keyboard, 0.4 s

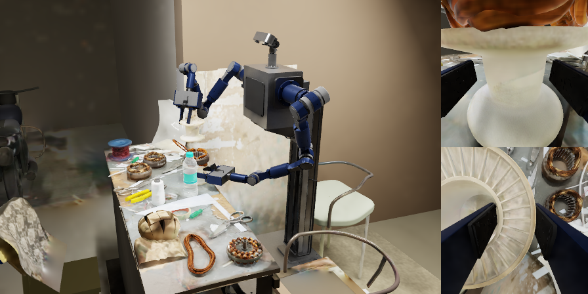R -199 624 2100, -15 93 -34, -90 1 43, 39. L -111 839 1922, -88 4 47, 47 0 88, 86. Camera 897, 0 34 94, 100 0 0

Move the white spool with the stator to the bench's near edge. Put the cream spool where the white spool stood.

R> d53 r16 s75 x39 L> d75 r15 s44 q1
